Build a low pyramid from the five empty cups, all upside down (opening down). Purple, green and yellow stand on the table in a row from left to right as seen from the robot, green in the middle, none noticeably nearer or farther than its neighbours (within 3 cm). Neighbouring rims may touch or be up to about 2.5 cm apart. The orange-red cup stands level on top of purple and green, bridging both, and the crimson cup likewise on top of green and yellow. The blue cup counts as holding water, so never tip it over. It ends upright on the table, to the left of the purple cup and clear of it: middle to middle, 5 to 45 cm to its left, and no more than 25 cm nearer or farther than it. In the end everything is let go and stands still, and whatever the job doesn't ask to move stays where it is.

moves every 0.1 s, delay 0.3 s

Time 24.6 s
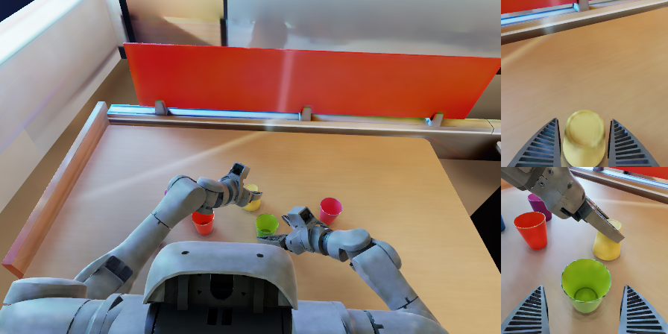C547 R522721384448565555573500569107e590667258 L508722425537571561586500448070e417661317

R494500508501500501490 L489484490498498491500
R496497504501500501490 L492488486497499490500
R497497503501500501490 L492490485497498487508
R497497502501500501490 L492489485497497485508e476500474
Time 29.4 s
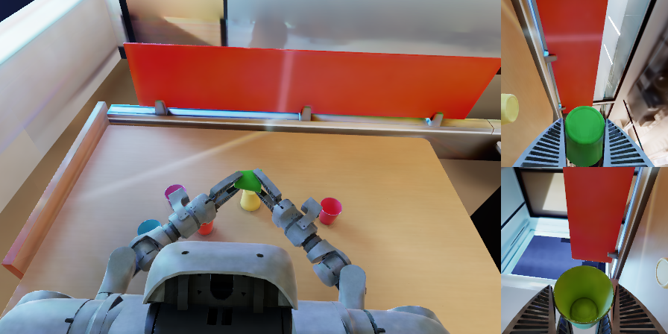C547 R509687409440489579501599514085e540676267 L498687408573490568499401487054e412673273

R505502493500500500516
R510502488
R519504478 L499500501502502504500
R525505471 L499501503504504507500
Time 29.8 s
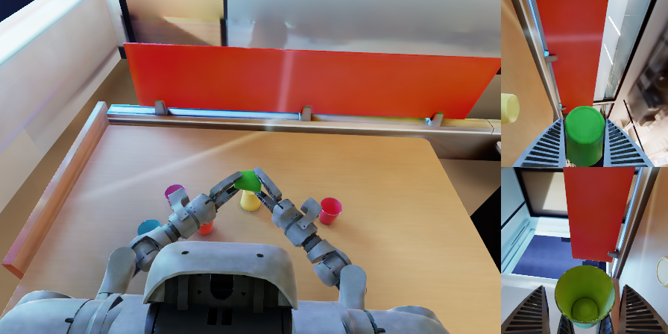C547 R509687408439489579500599514105e540676266 L498687408573490568499401487054e412673273

R526507468 L497500506506507512500
R524507469 L496502507508508516500
R518506476 L493501509510510520500
R513504483 L493502510511511523500
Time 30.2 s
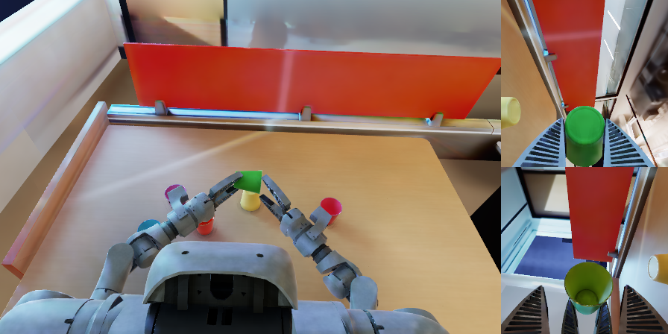C547 R516688400440488579500599515107e543676260 L498688409576493565505402483054e409671276

R507502491 L491500512512511524500
R503501496 L491499511512511523500
R502500499 L491499511512511523500
L491499512512511523500
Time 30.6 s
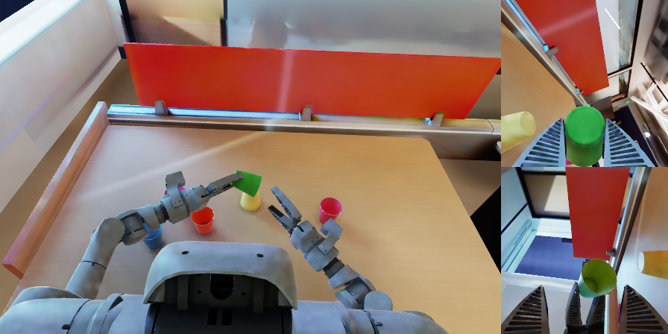C547 R522689391440489579500599514107e546676254 L496690411584507553528410467054e400665288

L491497513512511523500
L490497513512511523500
L490497513513511523500
L490498514513511523500
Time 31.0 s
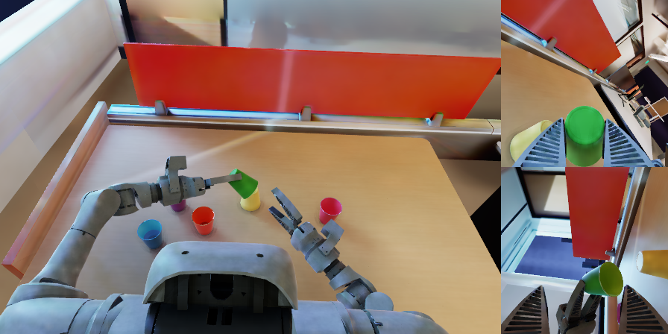C547 R522689391440489579500599514107e547676253 L494692415587527542547429448054e393654301

L490499514512511522500
L489500514512511522500
L489504514512510522500
L490508514513510522500
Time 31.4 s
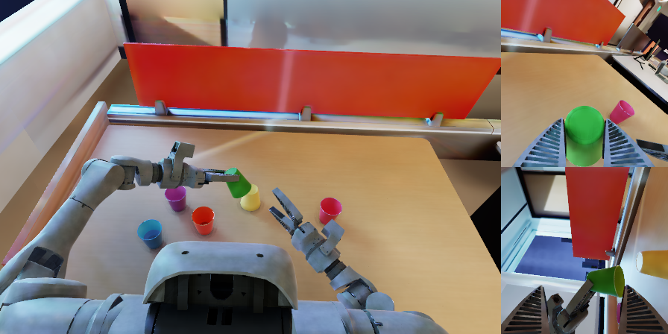C547 R522689391439489579500599514107e547676253 L492694418581547535556457429054e389643312

L493513513511509519500
L495516512509508515500
L496526509506505510500
L497536507504503506500
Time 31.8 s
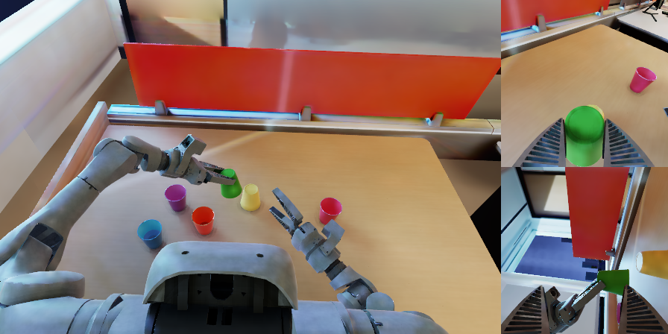C547 R522689391439489579500599514107e547676253 L488701422569565533553486416054e389634321

L499536504502501502500e510515499
L500531502e509516497
L502524499
L502519499
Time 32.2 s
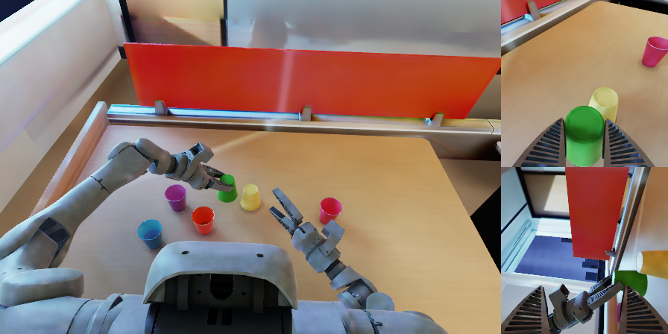C547 R522689391440489579500599514107e547676253 L487713424562571534548500412054e392634325

L501513500
L500510500
L500505500
L500502500
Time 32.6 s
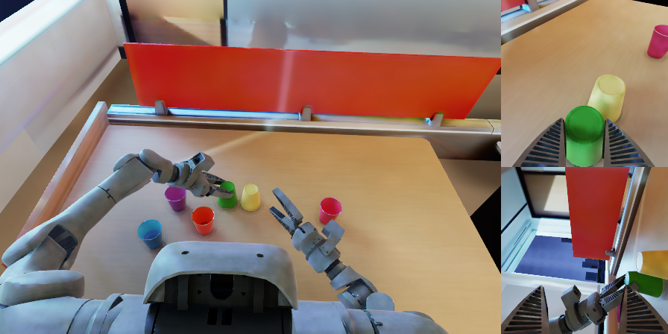C547 R522689391440489579500599514107e547676253 L487721425562571534548499412054e395638324

hold
hold
hold
hold
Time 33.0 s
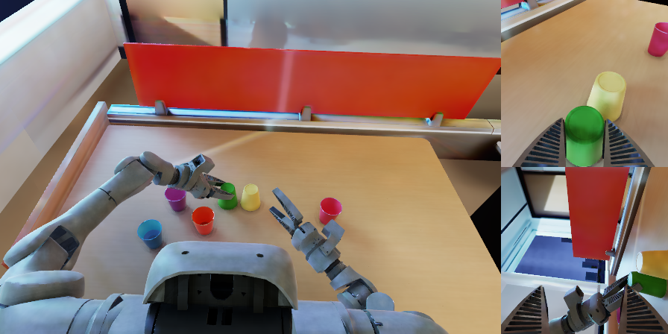C547 R522689391440489579500599514107e547676253 L487723424562570534548499412054e395639324

L500502500500500500518
L500502500500500500518
L497491499500500500512
L495480498
L487471495500499500500
L482468492500497500500
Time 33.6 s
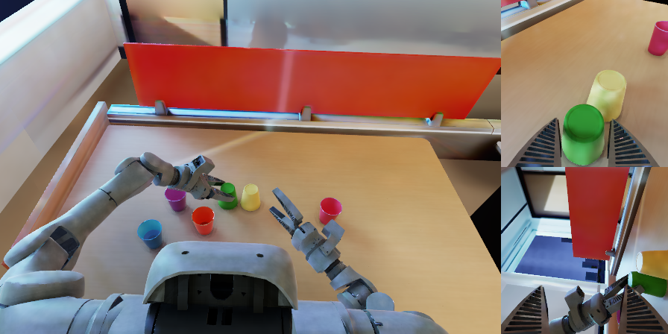C547 R522689391440489579500599514107e547676253 L487723424562571534548500412070e394639323

L466471487501492499538
L453476481501487499538
L442488473500484499521
L440496469499483499500
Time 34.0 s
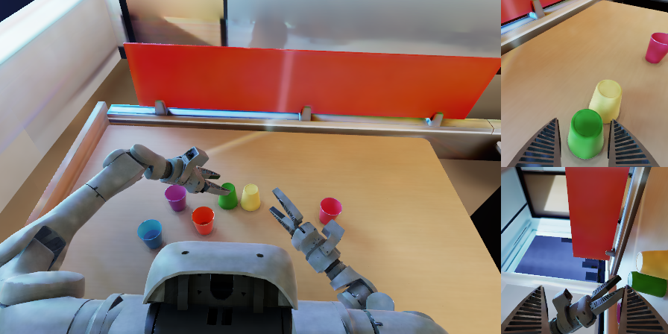C547 R522689391440489579500599514107e547676253 L481711424562569537551501414079e389635318

L439504466499483499500e481501436
L440508465498483499500e487505435
L451518465497485498500
L460521469498487497500
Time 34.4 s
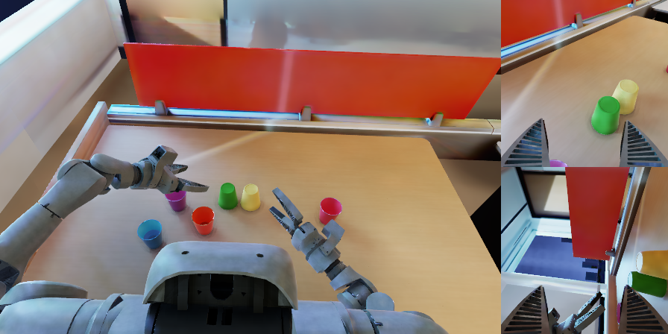C547 R522689391440489579500599514107e547676253 L458700419553565555570503429107e377633298

L476524478499491497500
L488528485499495498500
L494524494
L497520498
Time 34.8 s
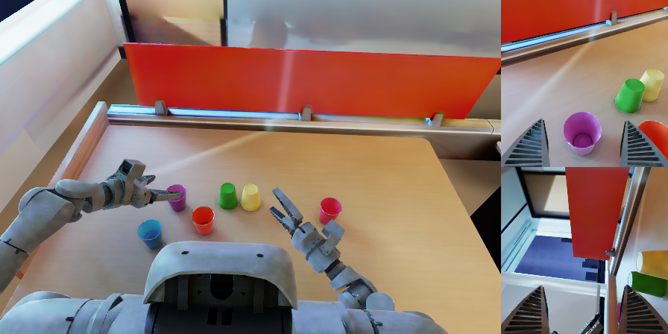C547 R522689391440489579500599514107e547676253 L437703411542564565583501445107e374635278

L500511500
L501502501
hold
hold
